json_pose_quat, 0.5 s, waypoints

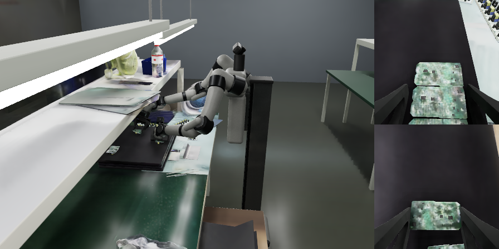R 598 -73 91, 25 64 -73, 95 -4 30, 53. L 435 -27 72, 0 -84 -54, -100 0 1, 67. Camera 30 1851 855, 12 -93 -34, -99 -13 0
{"right": {"position": [0.598, -0.073, 0.091], "rotation": [0.134, -0.632, -0.681, -0.345], "gripper": 0.053}, "left": {"position": [0.435, -0.027, 0.072], "rotation": [0.343, 0.621, -0.618, 0.338], "gripper": 0.067}}

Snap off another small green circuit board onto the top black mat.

{"right": {"position": [0.614, -0.065, 0.086], "rotation": [0.130, -0.627, -0.680, -0.357], "gripper": 0.068}, "left": {"position": [0.434, -0.016, 0.076], "rotation": [0.347, 0.616, -0.620, 0.341], "gripper": 0.068}}
